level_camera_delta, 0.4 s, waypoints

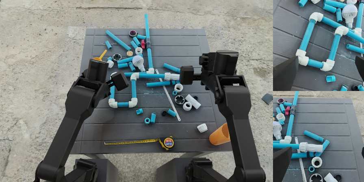R 252 589 386, -2 64 77, 100 0 3, 86. L -99 649 338, 12 81 57, 88 -35 31, 71. Camera 869, 2 90 44, 100 -2 0

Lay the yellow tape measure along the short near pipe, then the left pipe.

L589546449468466469499
